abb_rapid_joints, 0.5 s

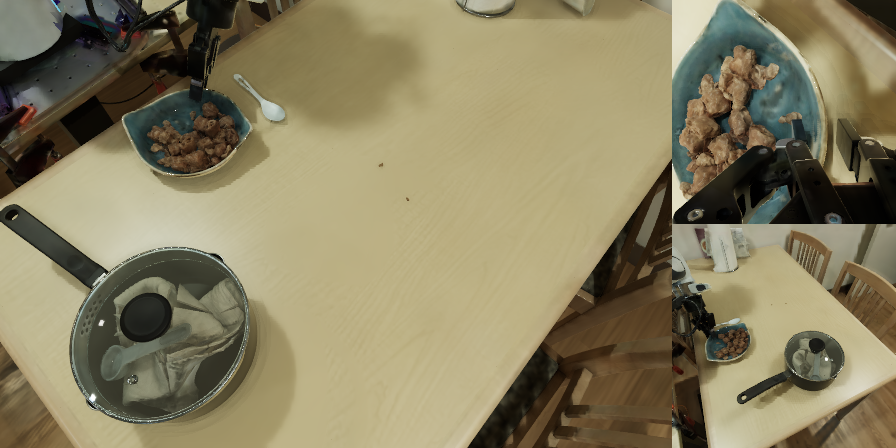R joints 77 26 -36 -150 -26 148 31, 309 119 34, 6 -58 -81, -57 65 -50, 29. Camera 841 -171 599, -28 36 -89, 78 62 1
MoveAbsJ [76.9,26.2,-36.2,-150.3,-26.0,148.1,31.1], vmax, fine, tool0;
g_MoveTo 28.6;

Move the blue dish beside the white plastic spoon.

MoveAbsJ [83.5,2.9,-41.6,-153.0,-33.6,127.3,34.7], vmax, fine, tool0;
g_MoveTo 28.0;
